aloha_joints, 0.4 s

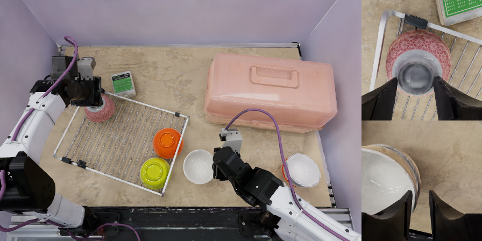R joints 46 63 36 -30 14 38, 190 -135 86, 52 20 -83, 10 -98 -18, 23. L joints 1 104 84 -42 0 2, 420 314 124, 45 0 -89, -2 -100 -2, 50. Camera 79 -16 847, 34 1 -94, 0 -100 -1
[0.022, 1.821, 1.470, -0.728, 0.003, 0.041, 0.57, 0.806, 1.104, 0.629, -0.523, 0.246, 0.671, 0.26]

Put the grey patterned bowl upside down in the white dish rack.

[0.039, 1.834, 1.460, -0.705, 0.023, 0.045, 0.39, 0.801, 1.105, 0.621, -0.480, 0.223, 0.659, 0.21]
